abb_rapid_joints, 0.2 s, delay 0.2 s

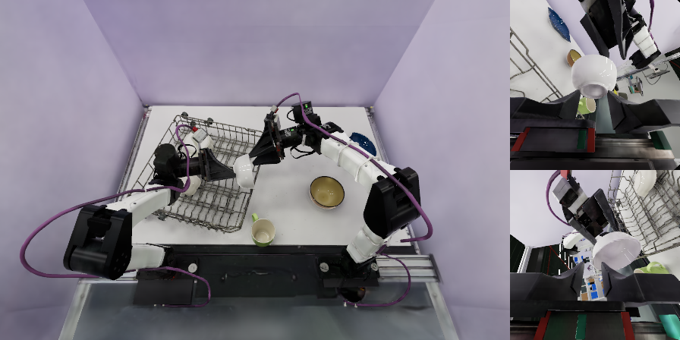R joints 25 99 81 -23 -69 54, 273 11 287, -16 96 -23, -1 -23 -97, 38. L joints -11 79 33 45 69 -56, 251 83 232, 17 -99 -1, -54 -10 84, 61. Camera -111 12 857, 51 0 -86, 0 -100 0
T_ROB_R: MoveAbsJ [24.8,99.4,81.4,-23.2,-69.1,53.9], vmax, fine, tool0;
T_ROB_R: g_MoveTo 38.1;
T_ROB_L: MoveAbsJ [-11.4,79.2,32.6,45.2,68.8,-55.7], vmax, fine, tool0;
T_ROB_L: g_MoveTo 61.0;

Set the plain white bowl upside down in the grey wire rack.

T_ROB_R: MoveAbsJ [17.8,98.1,90.5,-59.4,-60.1,26.4], vmax, fine, tool0;
T_ROB_R: g_MoveTo 38.3;
T_ROB_L: MoveAbsJ [0.0,63.2,35.1,0.9,64.9,-28.4], vmax, fine, tool0;
T_ROB_L: g_MoveTo 47.3;
